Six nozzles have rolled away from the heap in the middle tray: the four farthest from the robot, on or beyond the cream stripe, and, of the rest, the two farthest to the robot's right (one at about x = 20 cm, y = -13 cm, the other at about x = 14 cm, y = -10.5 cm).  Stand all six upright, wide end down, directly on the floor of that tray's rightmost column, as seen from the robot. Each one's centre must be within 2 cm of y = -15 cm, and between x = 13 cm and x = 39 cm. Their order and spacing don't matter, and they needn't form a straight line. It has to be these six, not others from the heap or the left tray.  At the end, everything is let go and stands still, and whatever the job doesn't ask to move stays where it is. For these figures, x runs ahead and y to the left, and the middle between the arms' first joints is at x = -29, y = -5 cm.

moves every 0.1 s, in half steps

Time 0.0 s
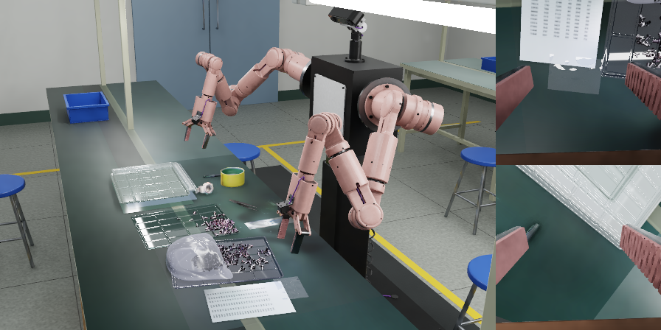C520 R449681800474596491416482552081e484651845 L529682591477597490465502594082e580654586

R500502492499502499500e498500496
R504508473494504494500e500504486
R503510445486510489500e498506468
R505514416483516483500e496508452
R510518388481518479500e494506434
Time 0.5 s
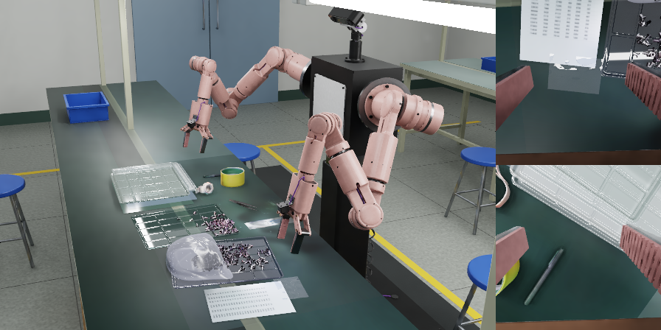C520 R449683784481597482422497563081e483652835 L530682591477597490465502594082e580654586

R515516368478520476500e497502422
R525518352481522474500e498498412
R533518341487522473500e499490402
R544518338492520476500e502480397
R556518337498520482500e506472392
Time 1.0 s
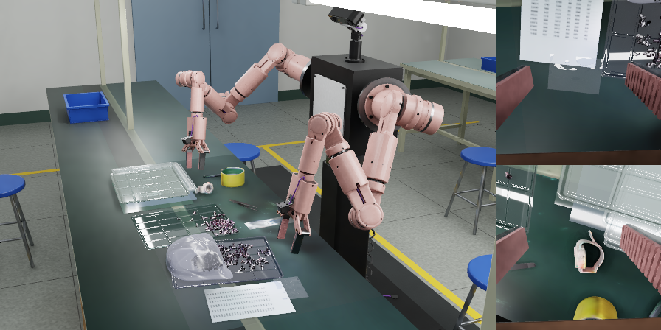C520 R456688742497595470442523578081e483648810 L530682591477597490465502594082e580654586

R563518344505518489500e512462392
R565522360510516496500e515454395
R561516373511514505500e522450402
R549516394514514514500e525444407
R535512412512514522500e528444419
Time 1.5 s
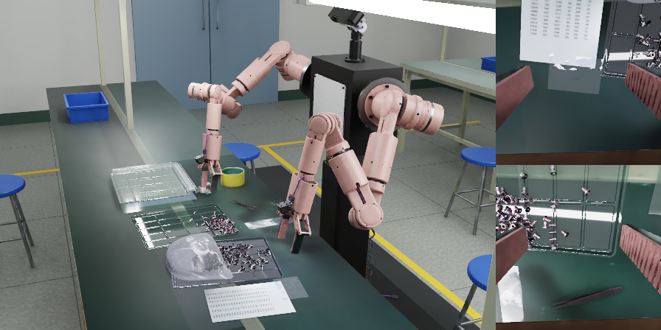C520 R470692707489597479457514589081e488636783 L529682591477597490465502594082e580654586

R521508429509512528500e531448430
R507502443506510528500e531452441
R495496456503508528500e529458453
R488492466502506527500e525464463
R488492478502504521500e519474474
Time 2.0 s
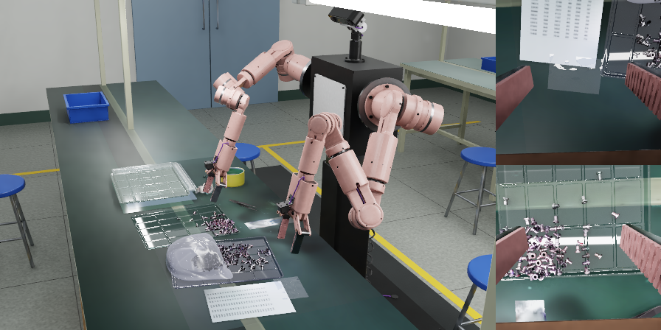C520 R470691693464592484465502594081e495624770 L529682591477597490465502594082e580654586

R493494490502502510500e511486486
Re504496496
R499504504
R499506504
R499504504
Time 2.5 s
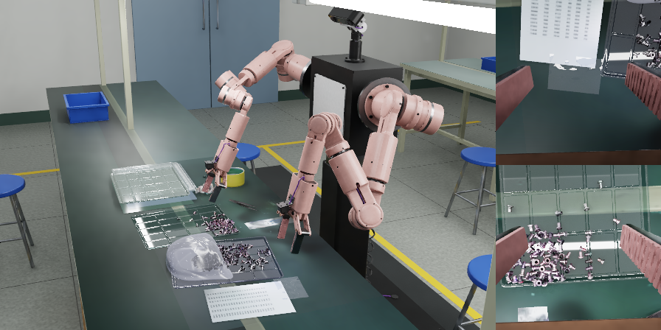C520 R470690691461591485465501594081e496623768 L529682591477597490465502594082e580654586

R500504506
R499504507
R499502504
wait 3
R494500506504486498460
R488500513510472496460
R471506528518446490460
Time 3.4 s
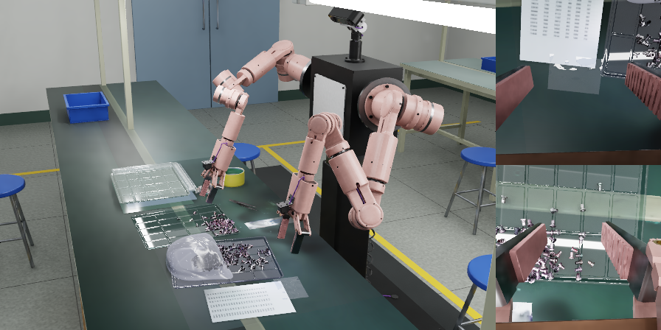C520 R468691693464592484455497589053e494623770 L529682591477597490465502594082e580654586

R461512538525420485466
R454524545527416484481
R456534543528418485492
R467538532520444488500
R482538519511468491500
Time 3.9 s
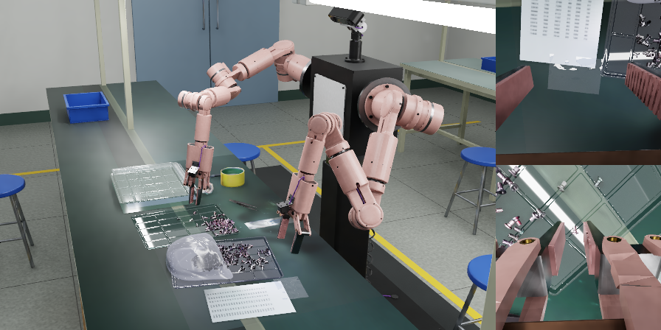C520 R458699704489599490405492531018e487617774 L529682591477597490465502594082e580654586

R496530507507482496500
R501520501
R501514499
R501510501
R501504501
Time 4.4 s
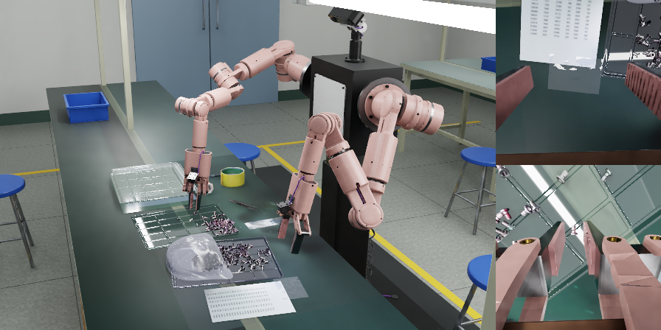C520 R458703704490599492404493526018e489615771 L529682591477597490465502594082e580654586

hold
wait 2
R499502499
R499504499
R501504499
R501504499
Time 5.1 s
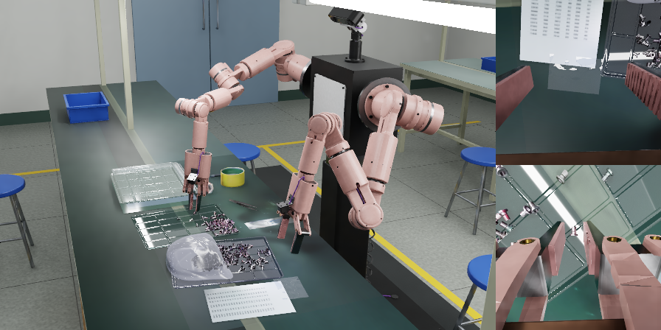C520 R458704704490599492404493526018e490616771 L529682591477597490465502594082e580654586

R500504500
R500506500
R499506499
R500504500
R500504500
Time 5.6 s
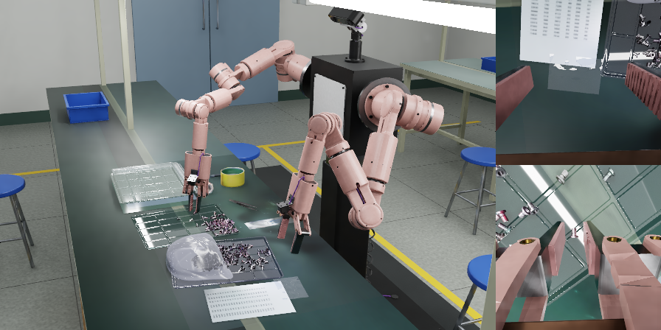C520 R458705704490599492404493526018e490616771 L529682591477597490465502594082e580654586

R500506500
R500504500
R500504500
R500504500
R500504500
